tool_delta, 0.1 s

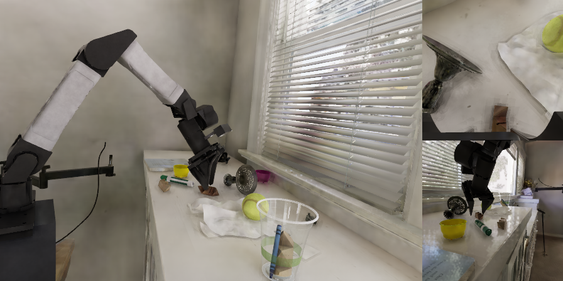R 8 232 743, 59 78 -18, -28 -1 -96, 50. Camera 261, 1 14 99, 100 -8 0

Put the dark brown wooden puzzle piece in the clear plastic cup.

R496506507500497499501
